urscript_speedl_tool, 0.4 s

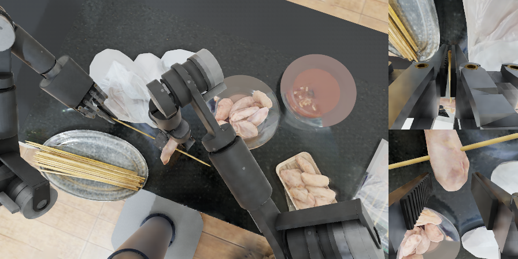R -50 714 108, -1 100 -1, -78 0 62, 43. L -226 722 159, 40 84 -35, 43 16 89, 3. Camera 832, 0 99 17, 100 0 0

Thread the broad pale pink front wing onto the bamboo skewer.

speedl(in_tool([0.002, -0.001, -0.036, -0.01, 0.01, -0.01]), a=5) # right
rq_move(90) # right
speedl(in_tool([0.000, 0.000, 0.000, 0.00, 0.00, 0.00]), a=5) # left
rq_move(255) # left
